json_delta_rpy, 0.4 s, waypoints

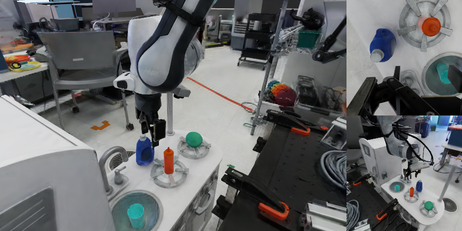R 651 49 170, 3 1 -100, -94 34 -2, 72. Camera 274 401 558, 54 -67 -52, -78 -63 0

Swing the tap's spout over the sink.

{"arm": {"position": {"x": 36.7, "y": 65.5, "z": 28.0}, "rotation": {"roll": -0.6, "pitch": 1.4, "yaw": 12.0}}}
